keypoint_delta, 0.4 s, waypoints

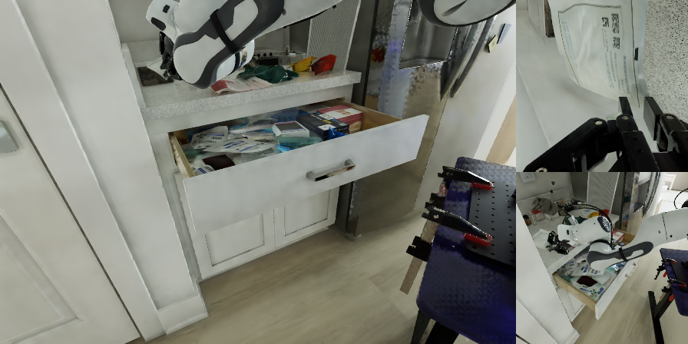R -272 100 773, -60 51 62, 32 86 -39, 18. Camera 194, -3 51 86, 100 6 0

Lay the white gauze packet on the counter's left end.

R486549523511516498499485513
